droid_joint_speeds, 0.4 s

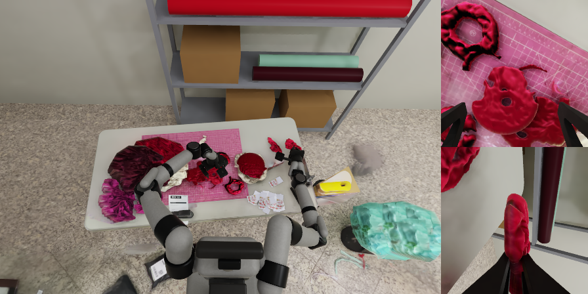R joints -8 44 -12 -91 -44 13 -11, 602 -380 95, 91 -12 -41, 40 -5 91, 10. L joints -59 31 -65 -80 -12 -20 -80, 438 56 124, -23 -12 -96, -55 83 3, 89. Camera -91 24 1344, 49 1 -87, 2 -100 0

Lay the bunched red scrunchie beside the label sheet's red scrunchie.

[-0.17, -0.30, 0.01, 0.56, -0.17, -0.16, 0.13, 0.97, 0.01, -0.10, -0.06, 0.17, -0.09, -0.19, 0.08, 0.00]
